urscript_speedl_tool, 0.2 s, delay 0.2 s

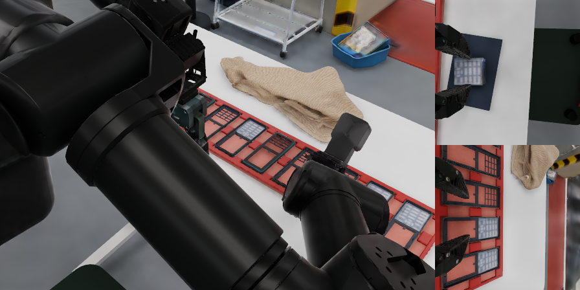R 255 722 651, 47 70 54, 76 -1 -65, 66. L -68 731 767, 0 100 0, -79 0 61, 46. Camera 763, 0 67 74, 100 0 0

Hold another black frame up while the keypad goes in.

speedl(in_tool([-0.002, -0.045, 0.005, -0.01, -0.03, 0.02]), a=5) # right
rq_move(75) # right
speedl(in_tool([0.000, 0.000, 0.000, 0.00, 0.00, 0.00]), a=5) # left
rq_move(141) # left
